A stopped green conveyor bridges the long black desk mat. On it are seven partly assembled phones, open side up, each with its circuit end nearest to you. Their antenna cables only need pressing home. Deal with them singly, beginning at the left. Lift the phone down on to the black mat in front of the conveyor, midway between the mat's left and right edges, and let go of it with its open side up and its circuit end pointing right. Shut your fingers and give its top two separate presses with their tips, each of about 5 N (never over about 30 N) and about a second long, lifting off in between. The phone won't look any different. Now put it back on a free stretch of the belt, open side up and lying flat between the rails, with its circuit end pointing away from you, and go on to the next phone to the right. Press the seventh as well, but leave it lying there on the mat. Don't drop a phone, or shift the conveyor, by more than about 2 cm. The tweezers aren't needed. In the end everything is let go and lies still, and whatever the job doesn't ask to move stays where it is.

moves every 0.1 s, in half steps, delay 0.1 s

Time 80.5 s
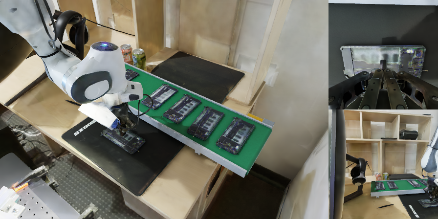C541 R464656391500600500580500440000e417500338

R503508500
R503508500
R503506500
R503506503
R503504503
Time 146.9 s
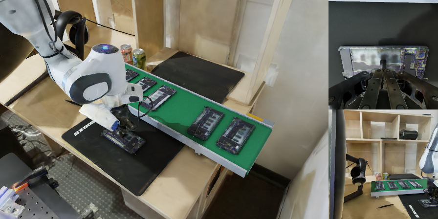C541 R464658391500600500580500439000e416502341

R501492504
R501492504
R500492503
R501492501
R500494500
R499494499
R499494499
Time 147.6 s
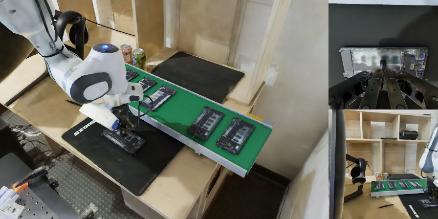C541 R464658391500600500580500439000e416502341

R499496499
R497498497
R496500496
R496500496
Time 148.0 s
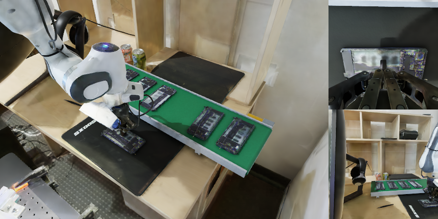C541 R464657392500600501580500439000e416501341

R496500496
R496500496
R497500497
hold
hold
